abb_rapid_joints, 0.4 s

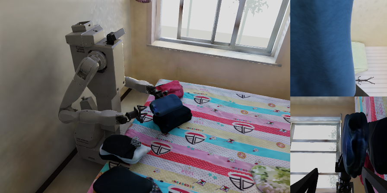R joints 28 -28 1 121 -113 -34 1, 421 -143 286, 66 75 1, 1 0 -100, 63. L joints -17 15 -8 -112 103 29 -3, 503 83 254, 75 -67 0, 0 0 100, 22. Camera 889 -1452 1375, -28 78 -56, 94 34 0
T_ROB_R: MoveAbsJ [27.6,-27.9,1.5,121.1,-112.7,-33.6,1.3], vmax, fine, tool0;
T_ROB_R: g_MoveTo 62.8;
T_ROB_L: MoveAbsJ [-16.6,15.3,-8.1,-111.8,103.3,29.0,-3.0], vmax, fine, tool0;
T_ROB_L: g_MoveTo 22.4;

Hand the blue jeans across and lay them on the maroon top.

T_ROB_R: g_MoveTo 62.4;
T_ROB_L: MoveAbsJ [-20.0,18.0,-2.8,-113.0,106.3,29.7,-2.0], vmax, fine, tool0;
T_ROB_L: g_MoveTo 0.0;
